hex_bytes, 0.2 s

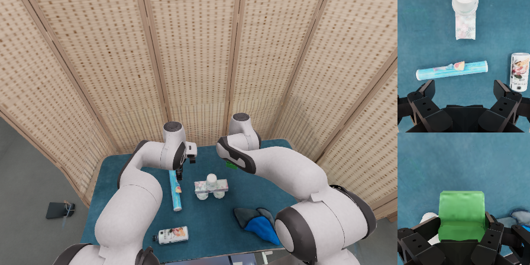R 161 880 568, 0 100 -2, 92 -1 -39, 62. L -116 836 490, -2 100 1, 8 1 -100, 85. Camera 1141, -2 75 66, 100 3 0

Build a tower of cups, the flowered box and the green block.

71B7457FC8008008006F76DE80A805800800800000
